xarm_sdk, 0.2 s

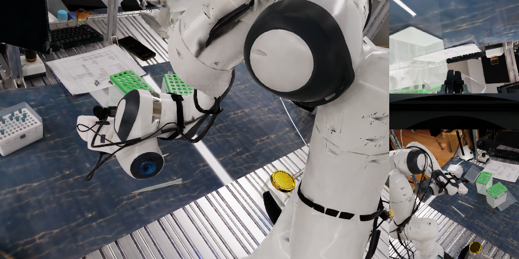R 562 130 114, 89 -20 -42, 28 95 15, 0. Camera -51 442 774, 49 -53 -69, -55 -80 23
arm.set_servo_cartesian([561.9, 130.4, 113.7, 160.7, 63.6, 146.2])
arm.set_gripper_position(0)

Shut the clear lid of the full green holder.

arm.set_servo_cartesian([556.9, 119.4, 161.5, 160.4, 61.2, 143.9])
